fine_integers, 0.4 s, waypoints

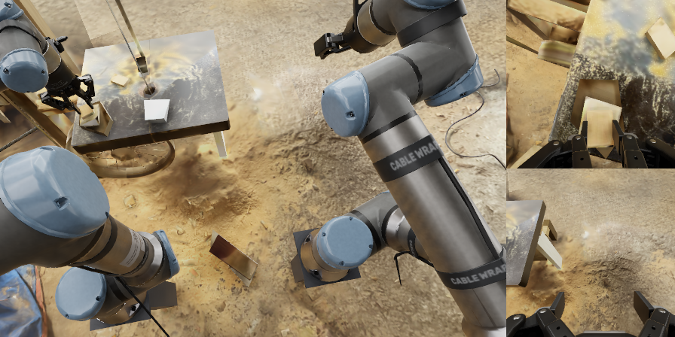R 380 -350 924, 47 1 -88, 0 -100 -1, 87. L 499 316 717, -4 -4 -100, 32 -95 3, 34. Camera -88 -70 1455, 39 -7 -92, -18 -98 0
37959,-35018,92446,-30362,-6,-7501,8729,49890,31566,71742,30667,4985,-638,3378

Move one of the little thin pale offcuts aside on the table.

37960,-35017,92449,-30361,-7,-7501,8734,46159,24506,73950,31031,4788,314,0
